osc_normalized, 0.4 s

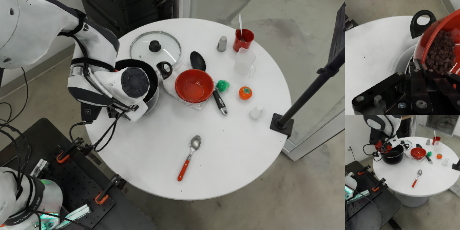R 367 71 197, -2 53 -85, 68 63 37, 3. Camera 189 -379 956, 34 30 -89, 65 -76 0

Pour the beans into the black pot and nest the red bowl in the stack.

[-0.070, 0.198, 0.005, 0.013, 0.057, -0.076, 1.00]
